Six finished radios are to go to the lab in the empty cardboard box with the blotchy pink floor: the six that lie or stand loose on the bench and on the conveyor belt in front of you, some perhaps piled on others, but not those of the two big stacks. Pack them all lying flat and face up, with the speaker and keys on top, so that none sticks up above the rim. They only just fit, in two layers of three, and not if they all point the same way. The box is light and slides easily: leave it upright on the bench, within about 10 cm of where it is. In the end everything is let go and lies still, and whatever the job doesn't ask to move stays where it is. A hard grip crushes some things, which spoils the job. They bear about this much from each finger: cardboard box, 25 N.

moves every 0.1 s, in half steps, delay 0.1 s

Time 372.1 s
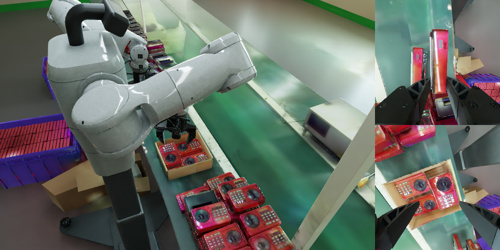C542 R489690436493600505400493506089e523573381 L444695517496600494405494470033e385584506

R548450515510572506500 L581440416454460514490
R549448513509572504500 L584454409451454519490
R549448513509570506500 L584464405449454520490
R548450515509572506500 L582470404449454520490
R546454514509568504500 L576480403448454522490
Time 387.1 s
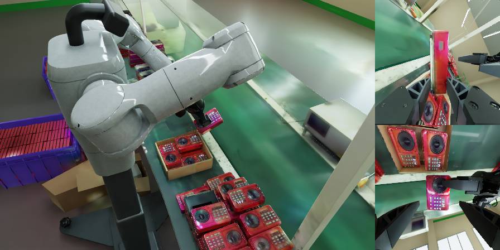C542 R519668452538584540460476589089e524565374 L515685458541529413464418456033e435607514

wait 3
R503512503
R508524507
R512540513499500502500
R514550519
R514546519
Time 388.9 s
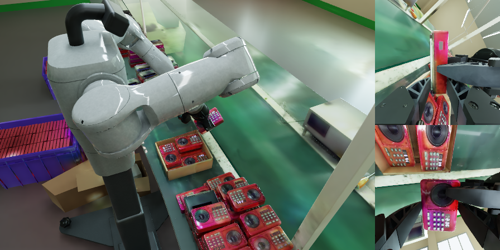C542 R524681458538584539461476589071e524575379 L515684458541529414464418456033e435607514

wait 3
L498502499500500500525
L498502499500500500525
L500502500500500500520
L498502499
hold
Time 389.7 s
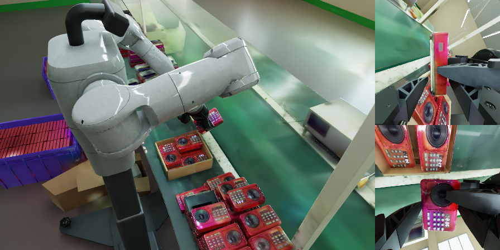C542 R523682457537584539461476589071e524575379 L515684458541529413464418456056e435607514

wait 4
L495496513
L488492523
L480486548
L471482566
R492510484490500509490 L470488580
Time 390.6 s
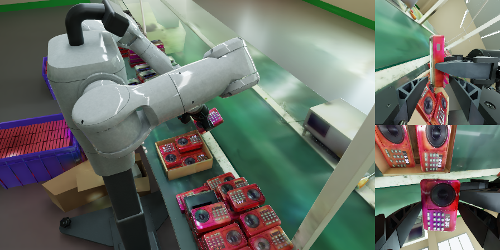C542 R523682457537584539461476589071e524575379 L512682464541528413463418457056e432605514

R480518468480500518490 L468494584
R465532438466500531490 L478498565
R448544416452500543490 L487502542
R448546414452500543490 L494502519
R452542422457500541490 L497502507
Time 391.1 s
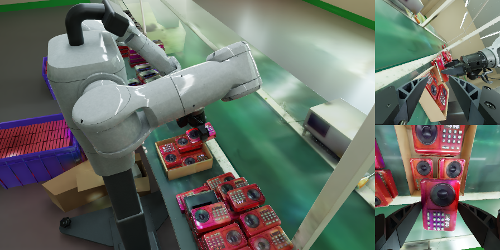C542 R513690442512599512464493593071e526576377 L506680479541528413463418456056e429604515

R469532444469502528490
R483522467480502518490
R489510485490500509490
R496504494
R497502497
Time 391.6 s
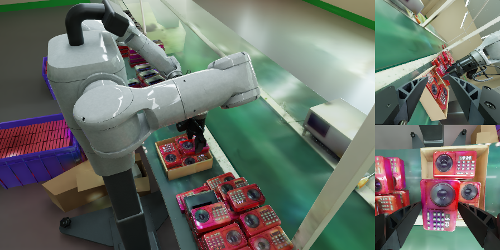C542 R507695432492599491465505594071e526582377 L506680479541529414464418456056e429604515

R497502497
R497502497
R497502497
hold
R497508497
R498514495499500497490
R500518496
R500518500
R507514503
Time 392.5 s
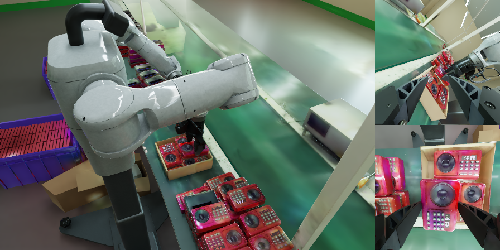C542 R507698431493599491465506594071e526583378 L506680479541529413464418456056e429604515

R515510506
R511512505502500496490
R505516504502500494490
R497518501503498493490
R498520499504500491490
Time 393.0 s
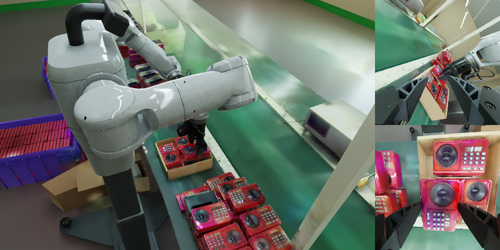C542 R509702432497600492465506594071e526585379 L506680479541529413464418456056e429604515

R496520498503500493490
R496520498502498494490
R496518498
R499518497502500496490
R503516499
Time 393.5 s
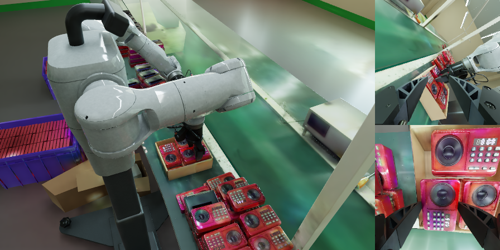C542 R509707432502600494465506594071e525588381 L506680479541529413464418456056e429604515

R498514499
R499506502
R501502503
hold
hold
R499500502500500500514
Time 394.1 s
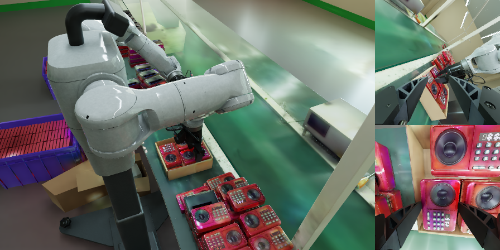C542 R508709432503600494466506594071e525589382 L506680479541529413464418456056e429604515

R498500504
hold
R498500499500500500493
R499492497498500499492
R499482497498500499495
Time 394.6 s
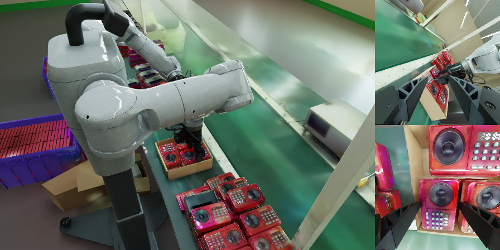C542 R508709432504600494465507594078e524588382 L506680479541529413464418456056e429604515

R501456503
R501436503
R514418493502500501514
R523408479502500501514
R525430482500502500508
